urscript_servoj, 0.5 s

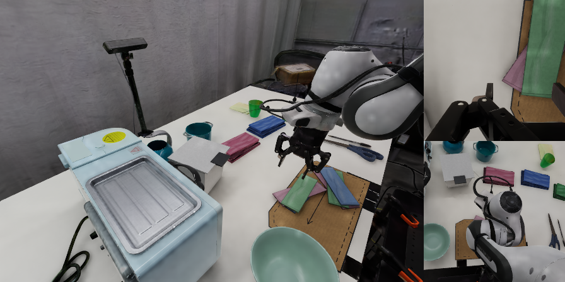R joints 4 2 4 -148 3 158 -88, 477 64 108, 13 3 -99, -99 -6 -13, 69. Camera 347 580 523, 55 -63 -55, -76 -65 0
servoj([0.0715, 0.0324, 0.0623, -2.5752, 0.0462, 2.7501, -1.5403])
rq_move(56)

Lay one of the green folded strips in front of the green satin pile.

servoj([0.0355, 0.2207, 0.0080, -2.5705, 0.0093, 2.8041, -1.5521])
rq_move(54)
